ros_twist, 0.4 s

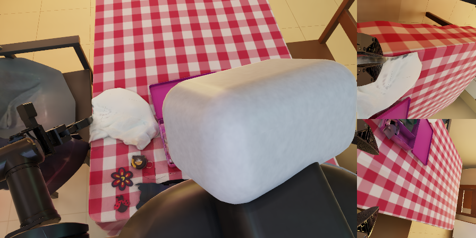R 272 -447 201, 76 30 -57, 36 -93 -1, 92. L 515 316 16, 59 -60 -54, -24 -77 60, 10. Camera 14 86 861, 46 -10 -88, -20 -98 0

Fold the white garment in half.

right_twist: {linear: {x: 0.000, y: 0.000, z: 0.000}, angular: {x: 0.00, y: 0.00, z: 0.00}}
right_gripper: {position: 0.092}
left_twist: {linear: {x: 0.014, y: 0.040, z: 0.002}, angular: {x: 0.00, y: 0.00, z: 0.00}}
left_gripper: {position: 0.000}
